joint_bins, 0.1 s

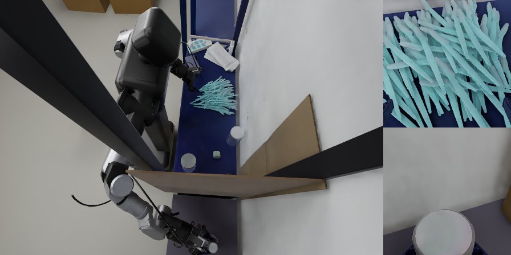R joints 21 -79 9 -71 -56 -17 -56, 349 -710 180, 87 -31 -38, -34 -94 0, 39. L joints 50 18 -12 -142 10 28 93, 239 217 113, 80 -13 -58, -15 -99 0, 103. Camera 235 -549 1176, -3 39 -92, 100 8 0

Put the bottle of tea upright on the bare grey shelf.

123 130 133 132 130 126 129 0 128 128 128 128 128 128 128 255
